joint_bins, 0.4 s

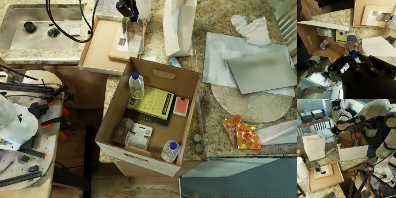R joints 6 -10 25 -126 -11 129 50, 492 260 470, 29 -8 -95, 22 98 -1, 30. Camera 499 -314 976, 3 45 -89, 100 -7 1

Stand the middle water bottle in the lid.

146 161 153 145 98 126 186 1
